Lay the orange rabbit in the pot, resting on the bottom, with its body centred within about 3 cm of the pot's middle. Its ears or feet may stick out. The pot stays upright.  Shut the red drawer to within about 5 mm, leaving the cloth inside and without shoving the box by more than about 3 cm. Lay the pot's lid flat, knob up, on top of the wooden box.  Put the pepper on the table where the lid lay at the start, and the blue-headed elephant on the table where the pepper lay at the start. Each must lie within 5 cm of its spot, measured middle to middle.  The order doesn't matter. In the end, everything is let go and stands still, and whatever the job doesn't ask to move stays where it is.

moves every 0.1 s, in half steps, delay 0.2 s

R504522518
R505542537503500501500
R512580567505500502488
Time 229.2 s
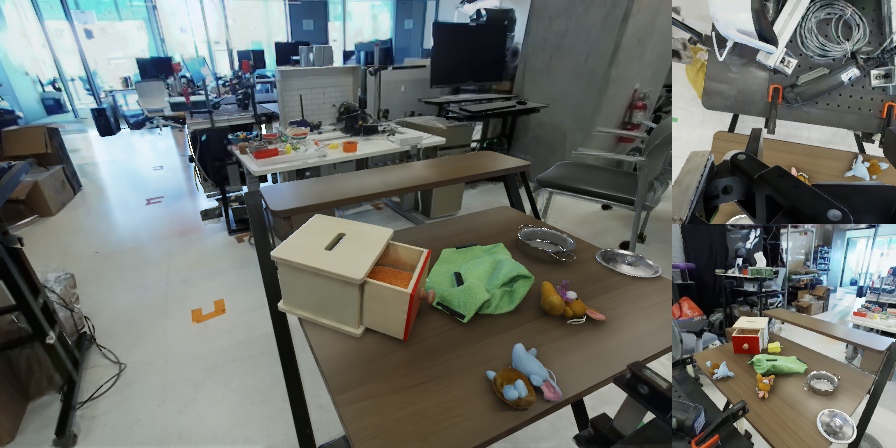C527 R625486313508596473416492447089e640392216

R518608590508500503488
R523630608508500503484
R526642618510498502493
R525644622510498502487
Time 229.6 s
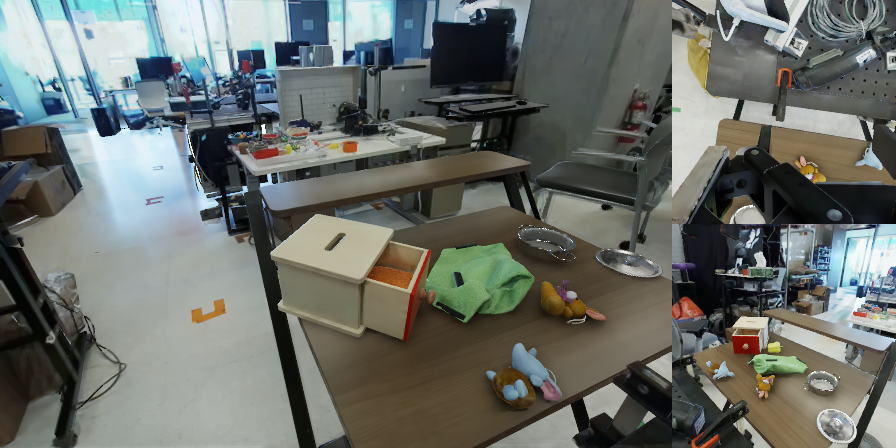C527 R626495321507597477415494447075e638391224

R524644625512498503493
R524640629513500505487
R524638634514500507492
R525638636514500507487
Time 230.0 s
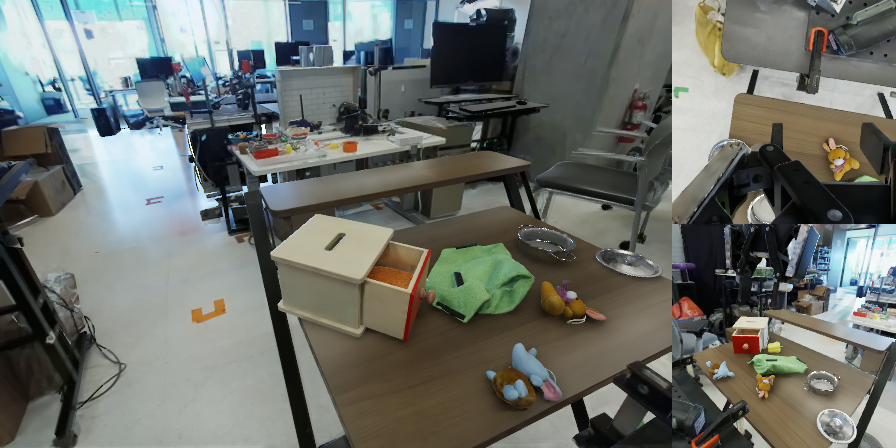C527 R629516337506598484415496447060e633392243

R527640637513500505492
R527644637512500503491
R525646636514498502500
R521650633512498503500
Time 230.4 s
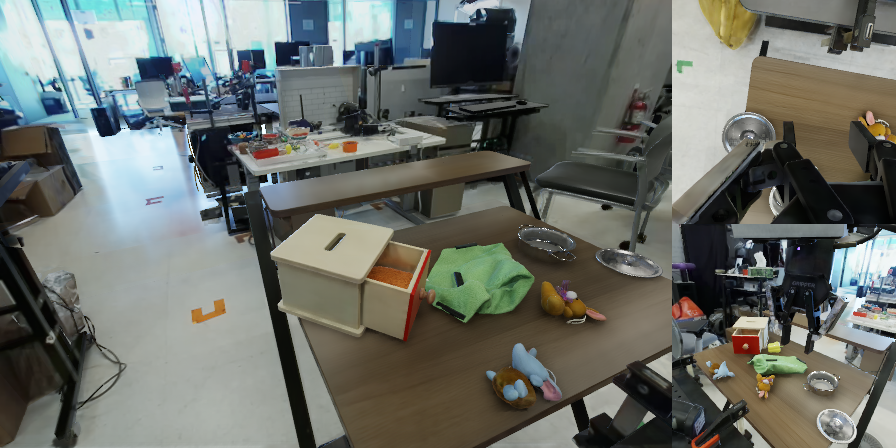C527 R631536353503600491415498448045e628398264

R518652630513498505500
R516642615509498505500
R514634605508498503500
R508610582506498504500
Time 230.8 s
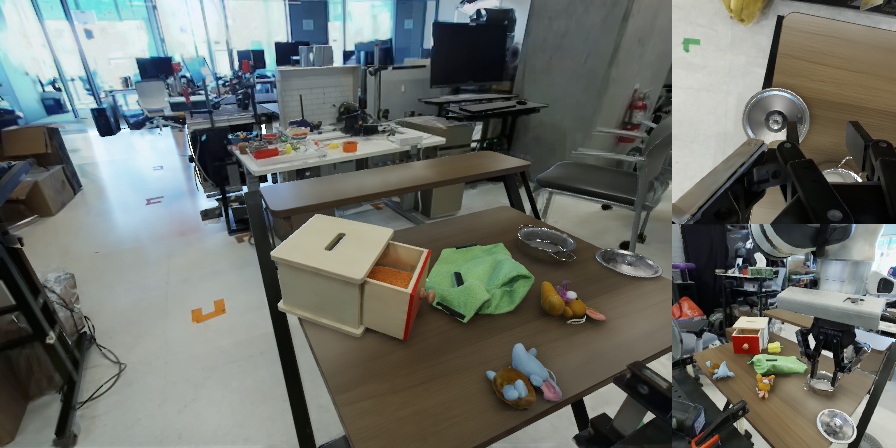C527 R635556368502600497415500448041e624411284

R502588565504498505500
R499556546
R498528536
R500508529
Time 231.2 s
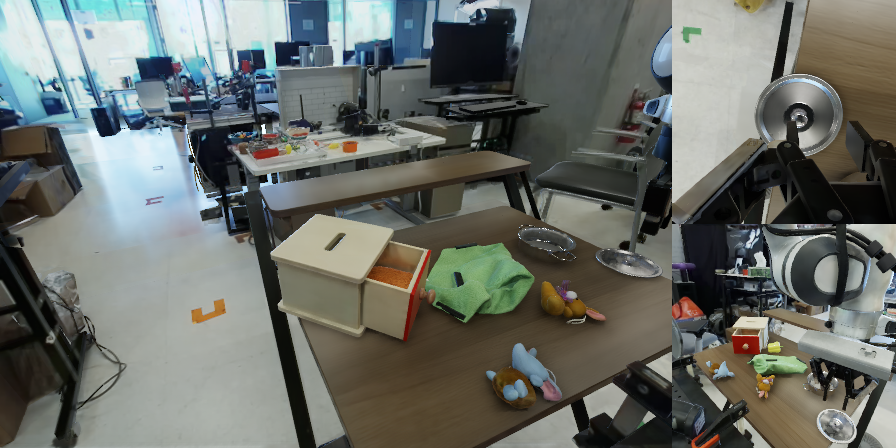C527 R636571376502600498415500447041e625423296

R498500525506500504500
R498498521
R499500513
R501502508
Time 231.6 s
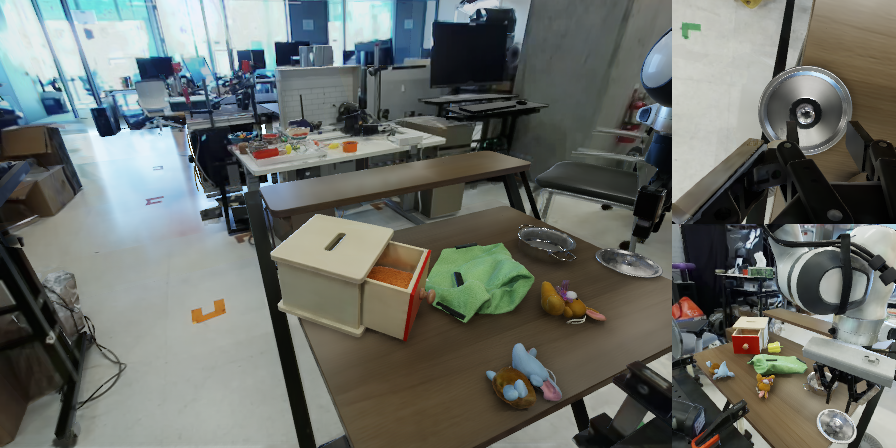C527 R636575379501600499415500447041e625427298

R500504504
R498504501
hold
hold
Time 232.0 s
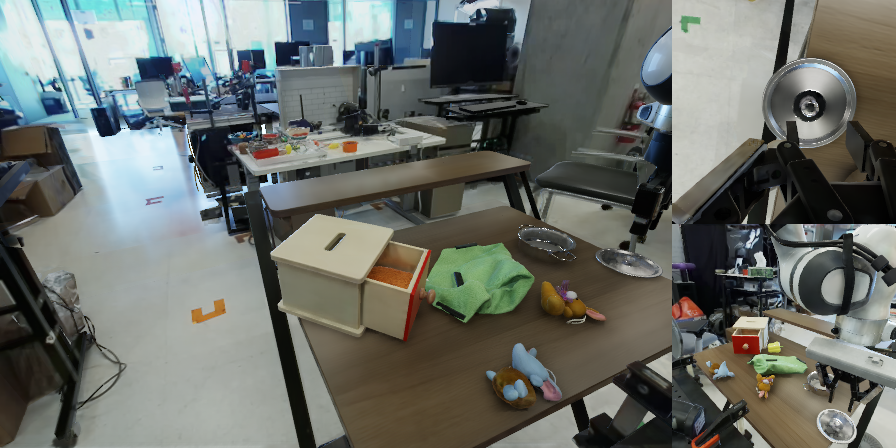C527 R636574381500600500415500447041e626427299

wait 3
R502518505
R504540514
R504562514
R503578512
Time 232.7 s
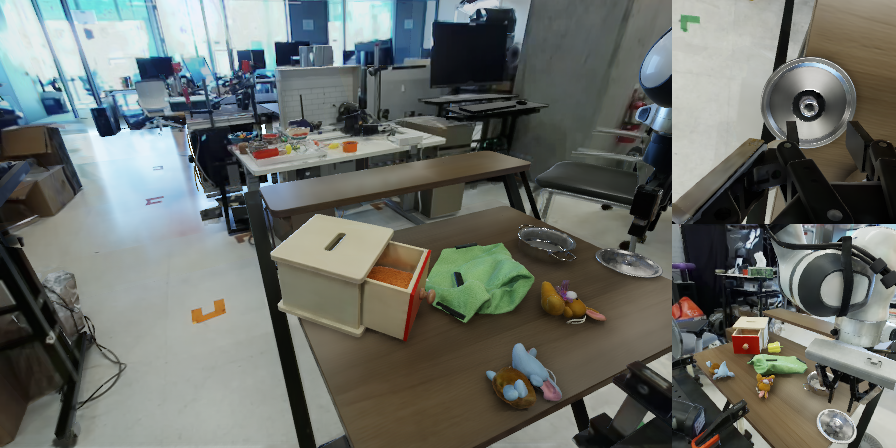C527 R636575381500600500415500447041e626428299

R504574509
R503560507
R503542501
R500528496
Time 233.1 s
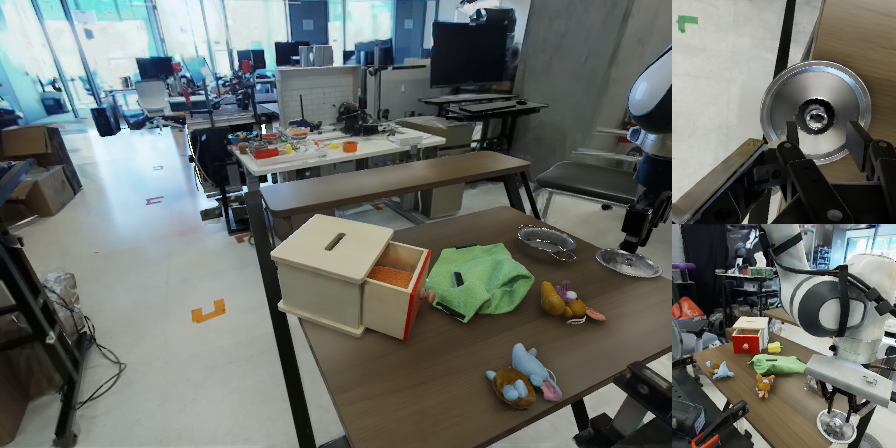C527 R636585381500600500415500447041e626434303

R500514496
R499506498
hold
hold
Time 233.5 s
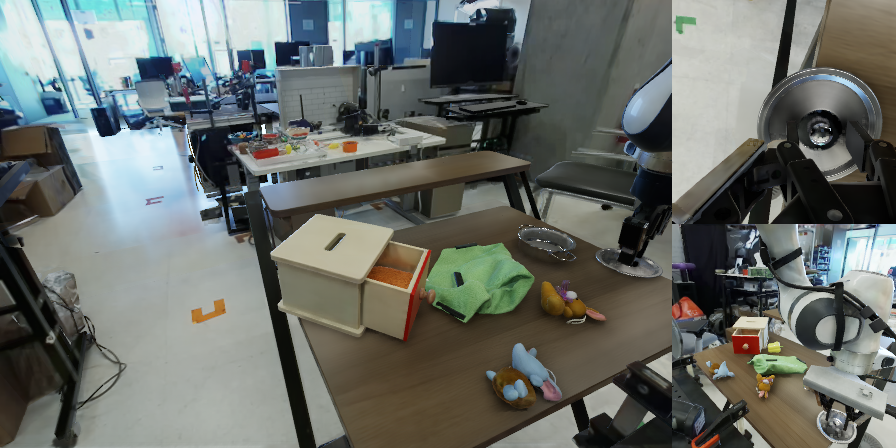C527 R637590381500600500415500447041e626438305

hold
R500500500498498501460
R502500499498498501460
R502500499498500501462
R499500498498500501473
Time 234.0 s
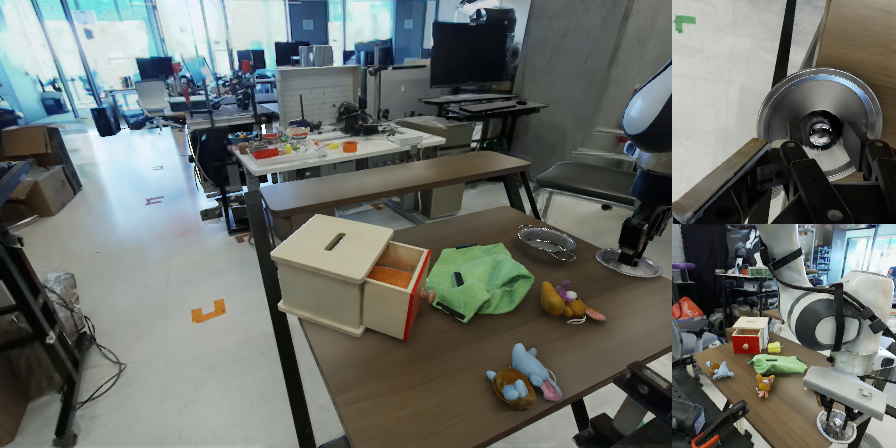C527 R637590381500600500415500447032e626438305

R499500498498500501482
R499500498498500501482
R494470496498500501482
R489440496
R455402492499496498490
R422370482499492498490
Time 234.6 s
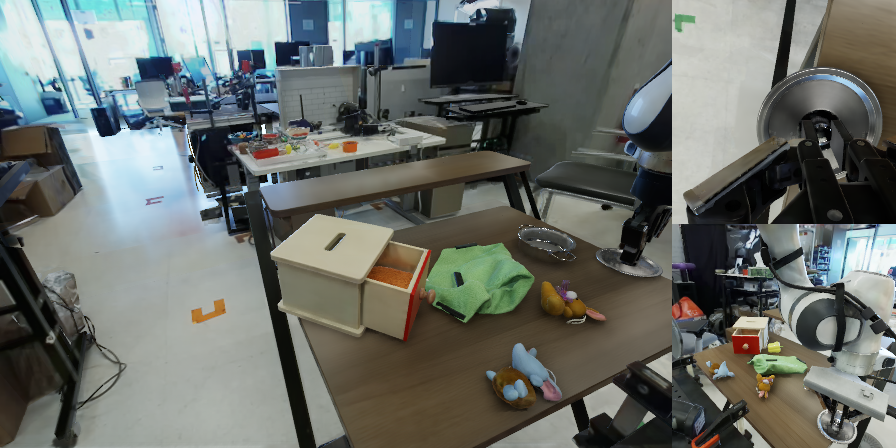C527 R637589381500600500415500447017e626437304

R377368469499488498490
R350380453497486497490
R336406441498484495490
R333430438497482493490
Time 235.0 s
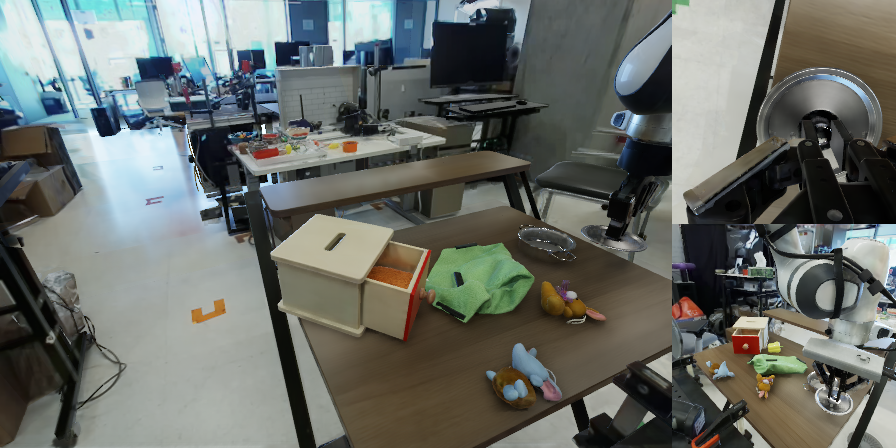C527 R628578384498600501417499444017e624431301

R335448439497480493490
R337456443497480493490
R340458448499480494490
R342456454499478494490
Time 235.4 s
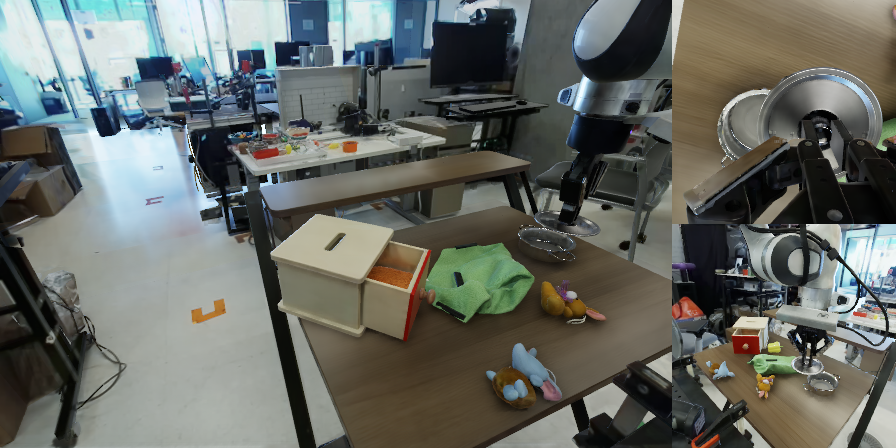C527 R596566378497600501425498434017e612422292

R340454459499478494490
R339454466499478494490
R338456471499478494490
R337458473501478493490
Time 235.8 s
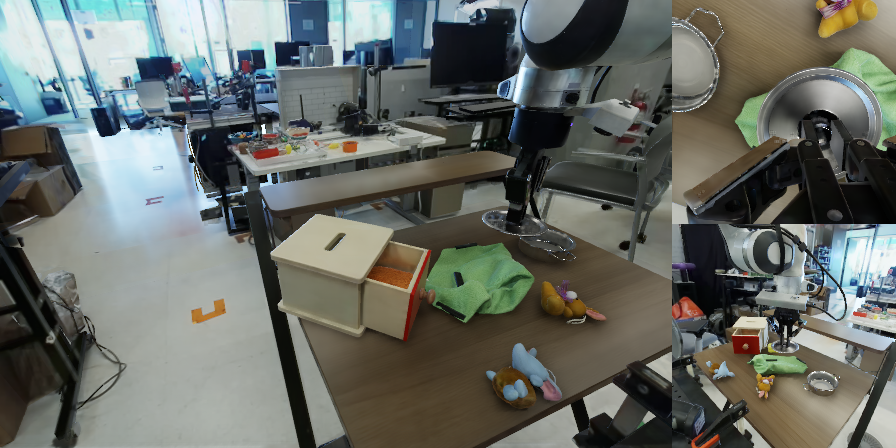C527 R573562373497600500434498425017e605421288

R336462476501478493490
R334468479501480493490
R330476481501482493490
R329482484503484492490
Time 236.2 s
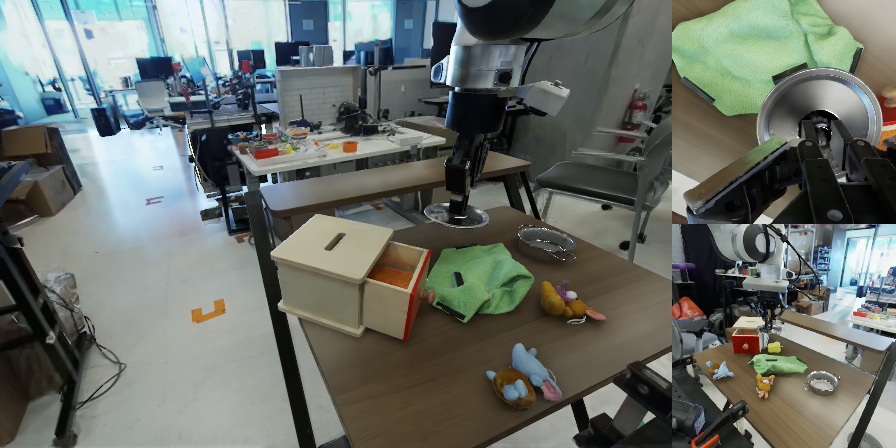C527 R547555368497600499445498417017e597421285

R330498487503486492490
R331510489503488492490
R356536496503492492490
R381556502505498491490
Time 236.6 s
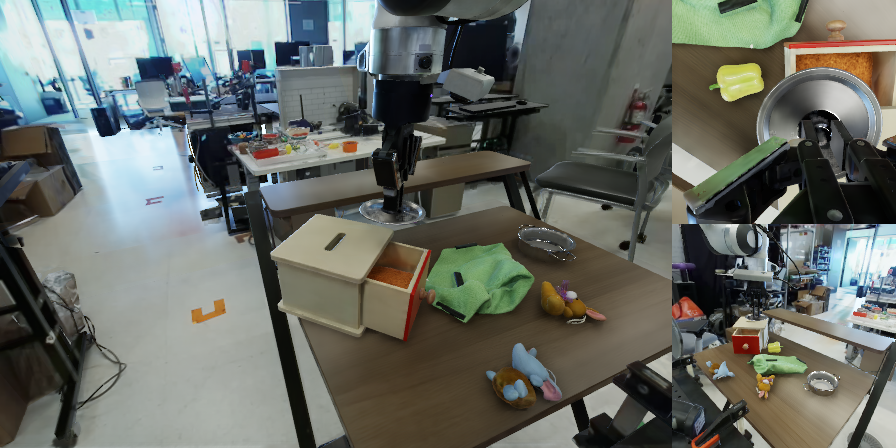C527 R517550362497600498455497411017e587427283

R423566510506502493490
R454566514506502493490
R479552516506504493490
R489536516506504493490
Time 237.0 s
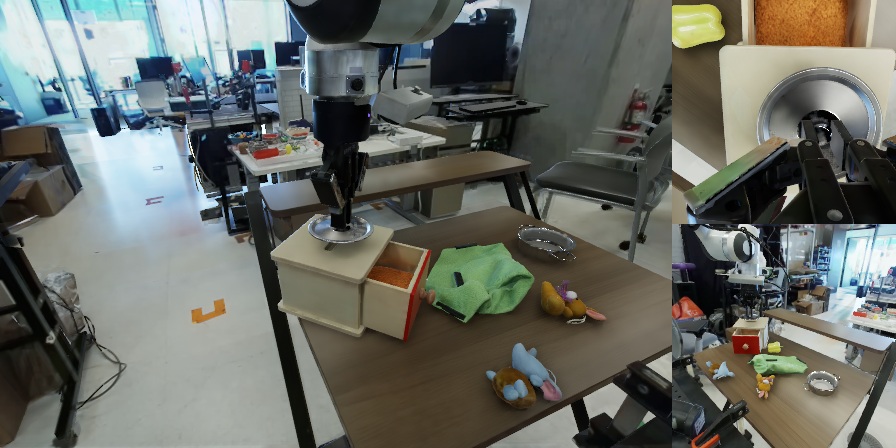C527 R501555359497600498459497409017e579438284

R492518512506504493490
R495506509506504493490
R498506505506502493490
R500506504504502494490
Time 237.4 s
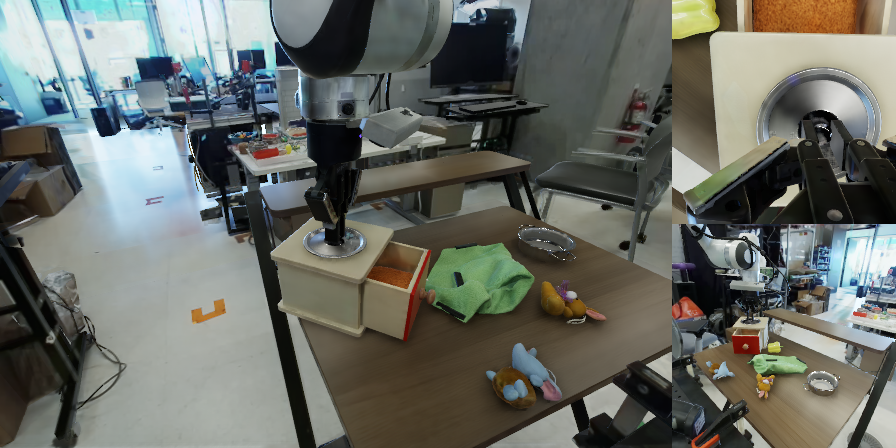C527 R498561361497600498458497409017e577445286

R502506504504502494490
R502506504504502494490
R501506502504502494490
R500506500502502495490
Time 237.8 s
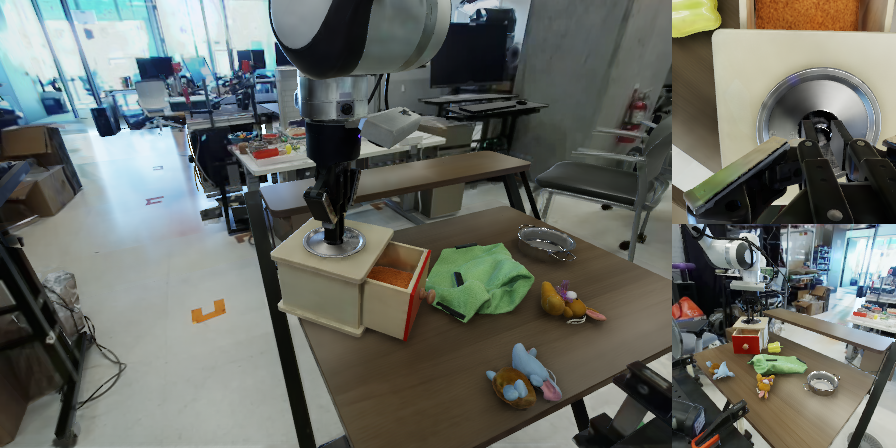C527 R498561361498600498458498409017e577445286

R499504498
R499504498
R502504499
R502504499
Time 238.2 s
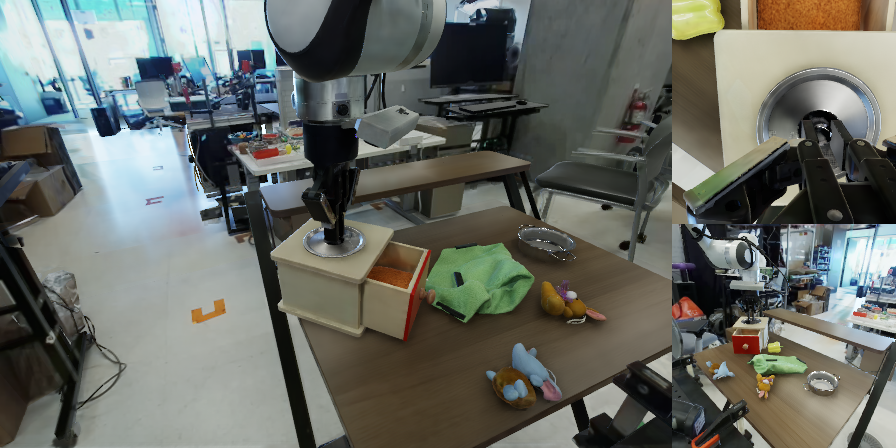C527 R498562362500600499457499409017e576446286

R502504499
R502504499
R502504499
R502504499
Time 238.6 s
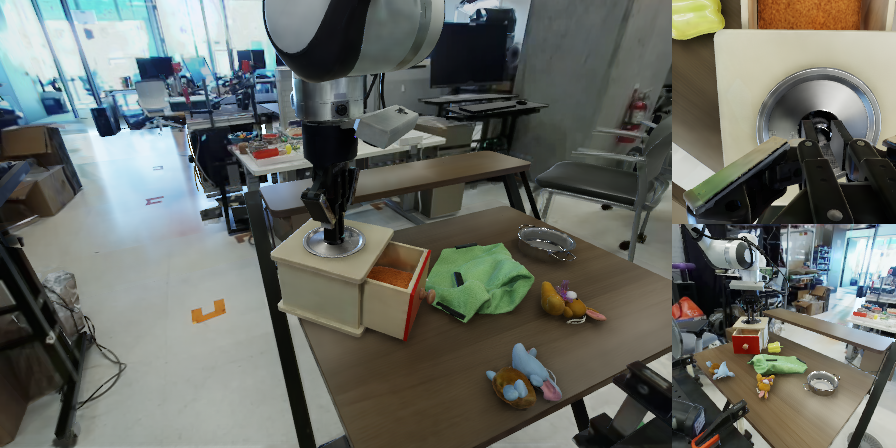C527 R498561362500600500458500409017e576446286

R502504499
R502502499500500500520
R502498499500500500521
R502498499500500500520
R500492500501500502511
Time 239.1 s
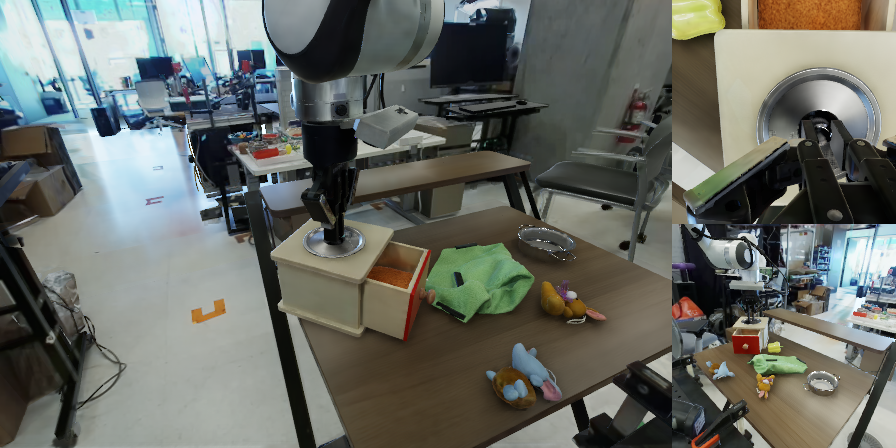C527 R498562362501600500458500409017e576446285

R501492502
R501492502
R515476495
R528462490
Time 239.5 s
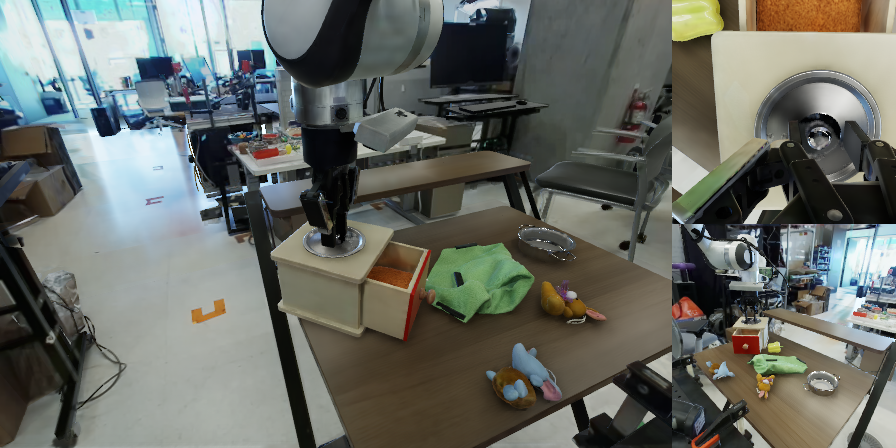C527 R498562361501600500458500409038e576446285

R559460474506502513490
R565458469506500515490
R596456449509500526493
R586458447505498522500
R603464431512496536483
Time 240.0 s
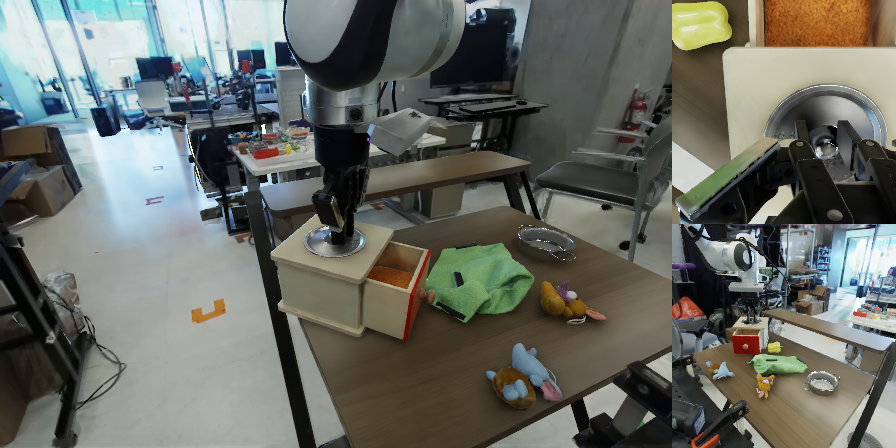C527 R502562362498600504456502410027e578440285

R584462432510496533483
R605468421518494547487
R587466431514494536500
R599476428518494540489
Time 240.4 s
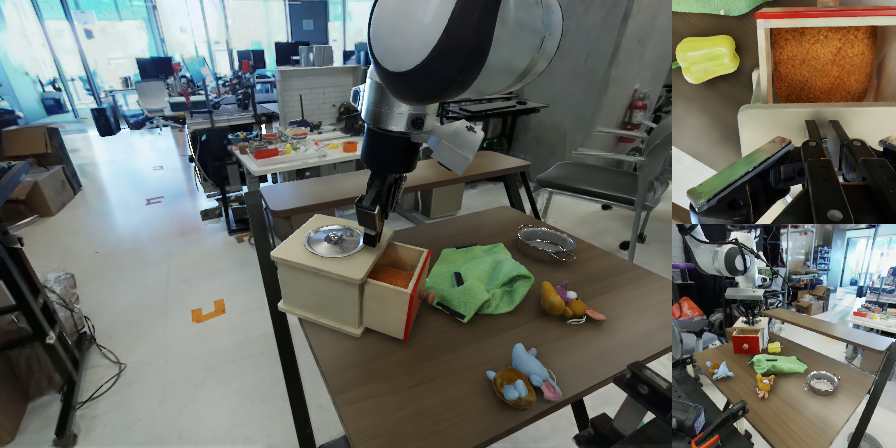C527 R513563358483598510455501411012e587429284

R583472441516494532489
R596482436523494542493
R593504444524496540500
R586528447525496541500e670578593
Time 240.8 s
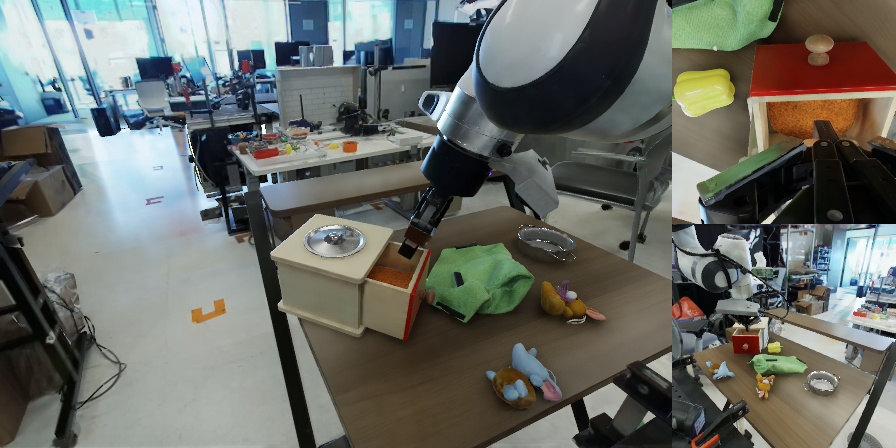C527 R523564351467593515455498411000e600424289

R554540463520494531500
R516542478513494520500
R485516491510494513500
R471490498510494509500
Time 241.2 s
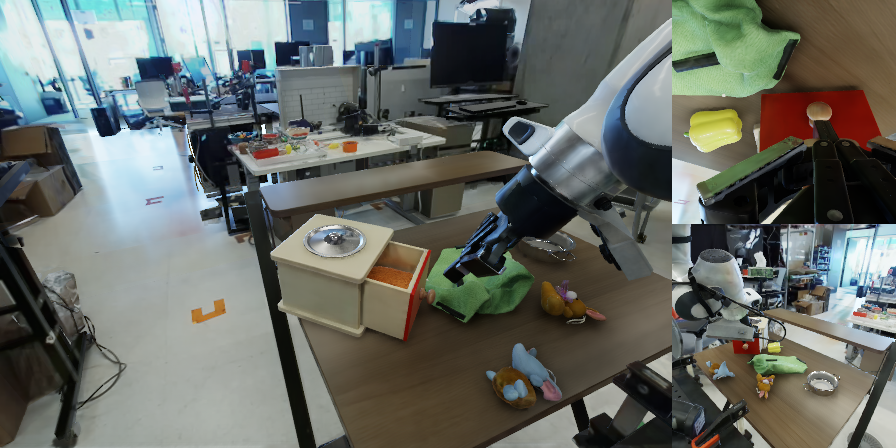C527 R538570345453585523454498411000e620431300

R470470507510492507500
R478464510511492504500
R484466509511494504500
R489470505510494502500
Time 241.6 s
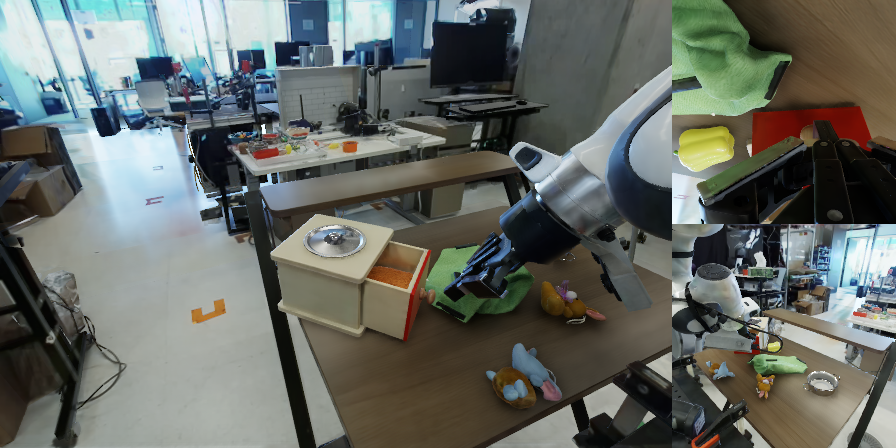C527 R538576343449583523454497411000e623439305

R493474503508494503500
R500480500504496500500
R504486500
R508490499
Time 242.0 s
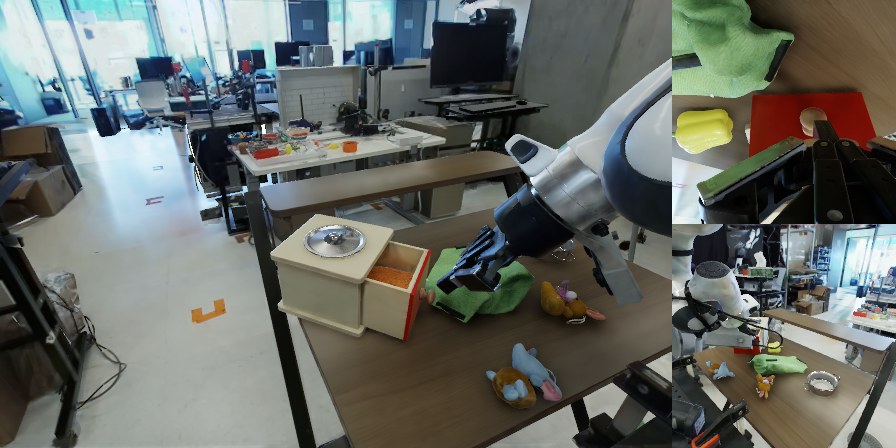C527 R536574344447581525456499410000e623439305

R508494494
R507498490
R505500491
R502502495
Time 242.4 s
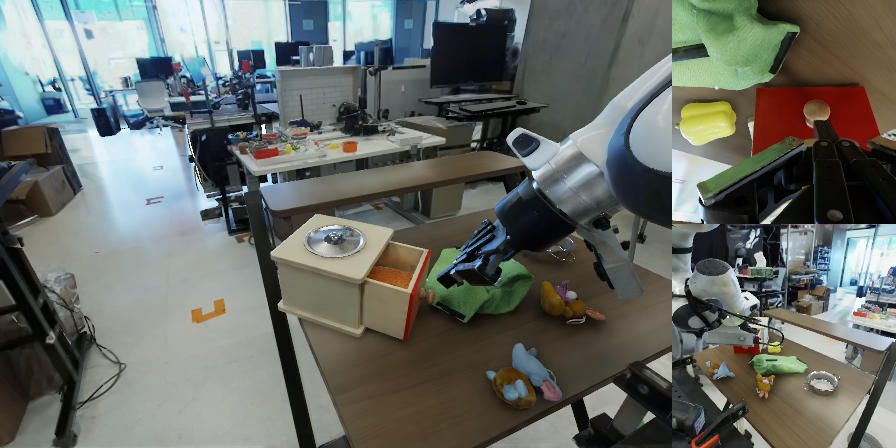C527 R536572344447581526457500410000e624438304

hold
hold
hold
hold
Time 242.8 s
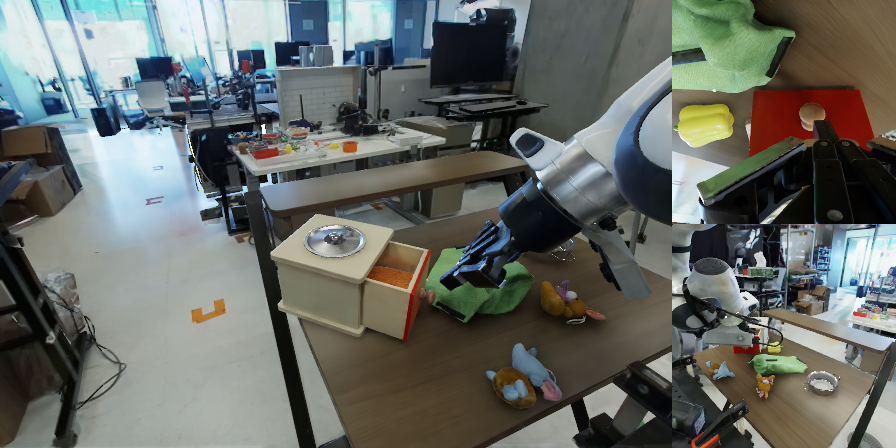C527 R537572343447581525457500410000e624437304

R477500512
R456500524
R430502535
R410504544
R401508548
R400514551
R414520547
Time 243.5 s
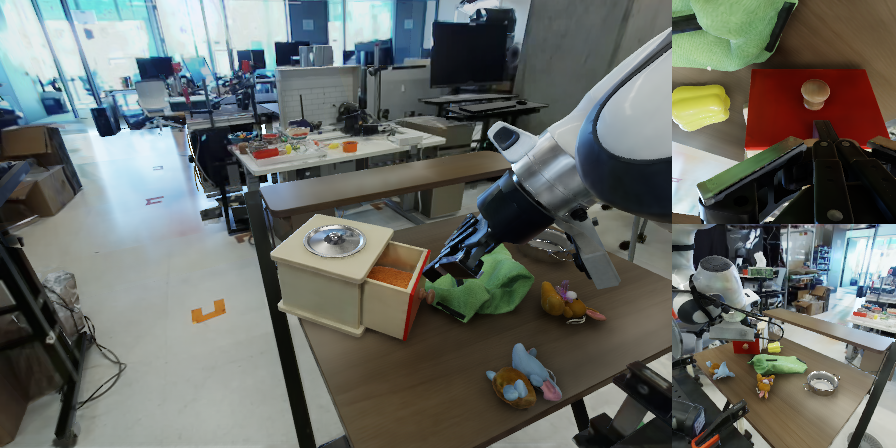C527 R529570347447581525458500409000e620437303

R429524542
R449528533
R464528527
R477528521
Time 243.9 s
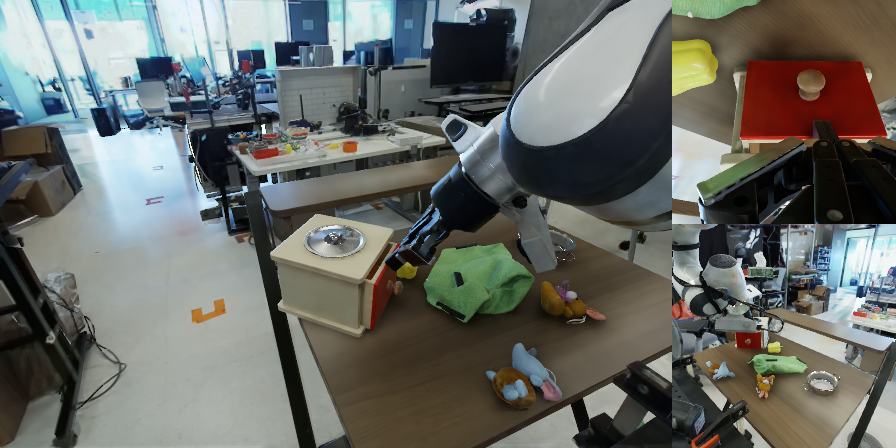C527 R518568351447581525458501409000e612438302

R486528517
R487524515
R488522512
R489520509
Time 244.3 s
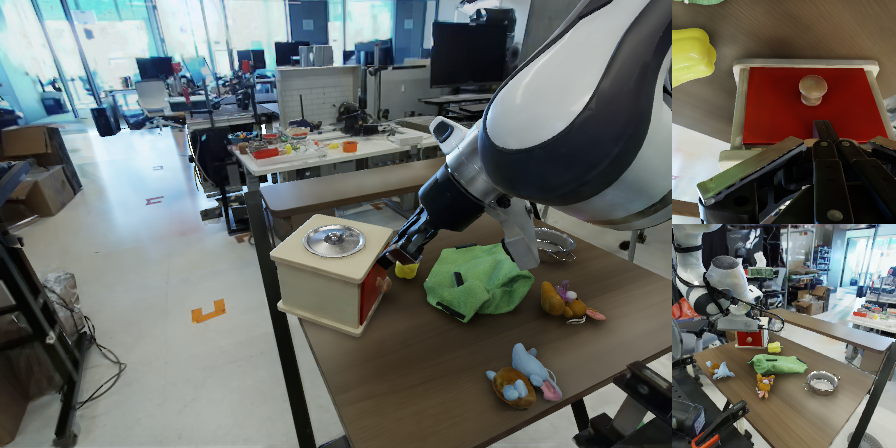C527 R515569353447581525458501409000e609439302

R489520509
R490518507
R492514506
R493508503
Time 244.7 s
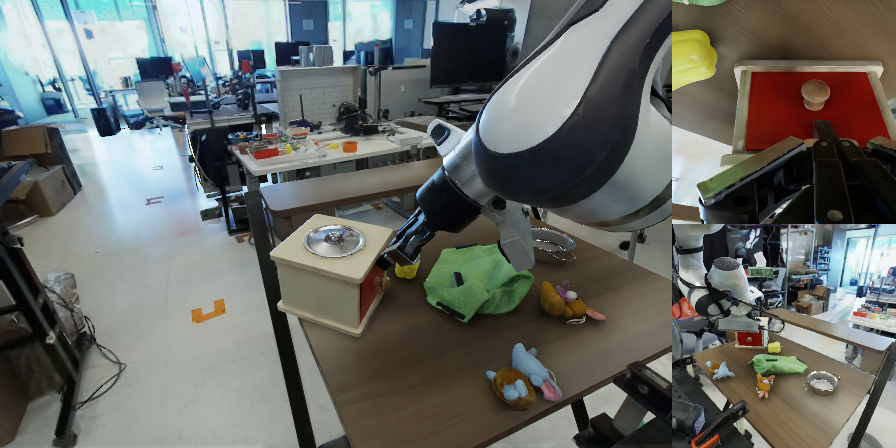C527 R515571354447581525457500410000e608440302

R495502504
R497498503
R501496502
R502496499
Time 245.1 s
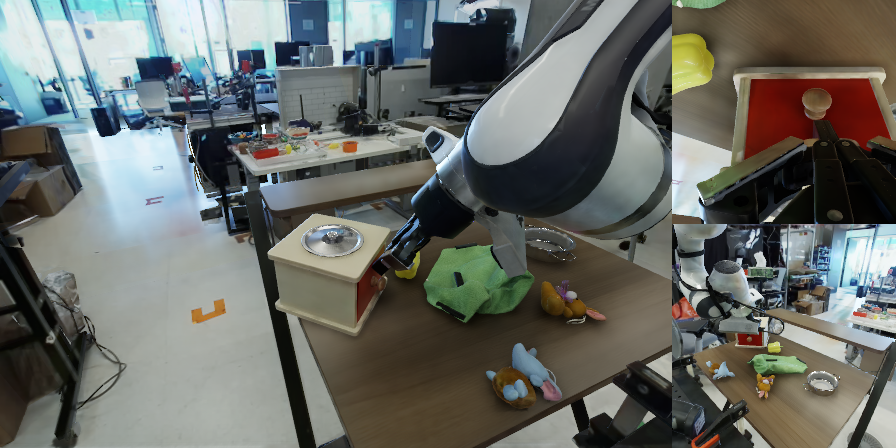C527 R514573354448581525456500410000e607442303

R502496499
R502496499
R502496499
R502496499
R502496499
R502496499
R517476503
R532456508
R546442530489524496514
R558436542476548491512
R556442543465568485528
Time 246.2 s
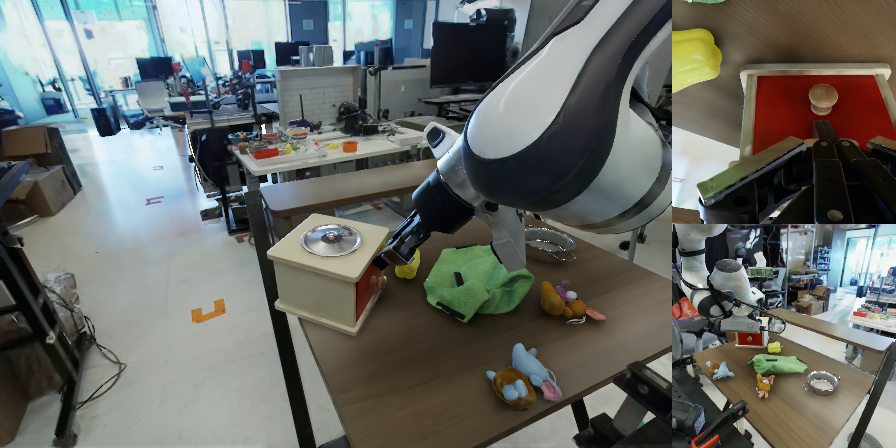C527 R514571356447581526456500410000e607442303

R544446544461578482518
R528450543463584481534
R519458542463586481524
R522474545463588481530
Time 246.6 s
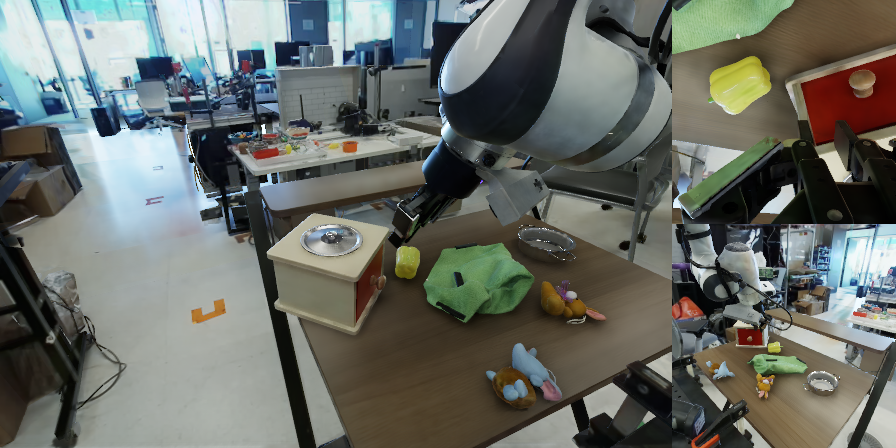C527 R524565365462589527428490431029e599430292

R530492552461590480521
R540516561461590480522
R543538568462590478512
R542570567464588477509
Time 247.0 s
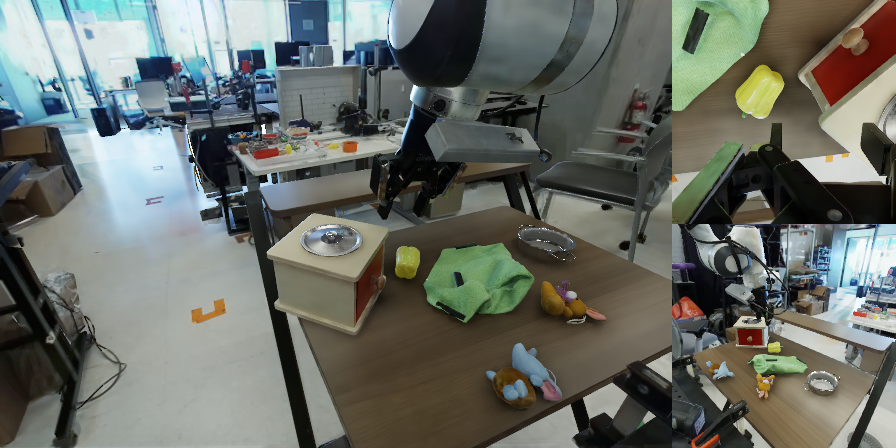C527 R524557369478595521407487465062e583425277

R537594560463586475500
R527604547473564479500
R518604536484542483500
R516582526493522488500
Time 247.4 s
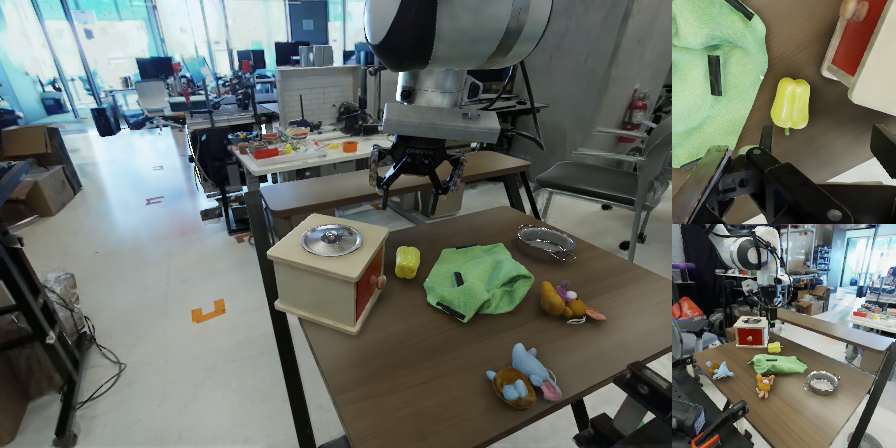C527 R529559375492600506401491513074e576434279

R517554519496510491500
R517530514497506493500
R519516513496504495500
R520512511496502495500
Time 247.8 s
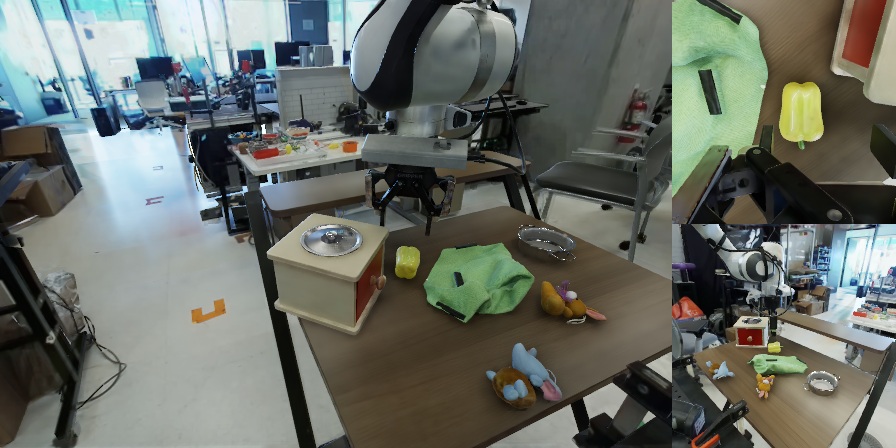C527 R528571378498600501404498529074e573447283

R524514509496502495500
R521516508
R516516506
R508510503
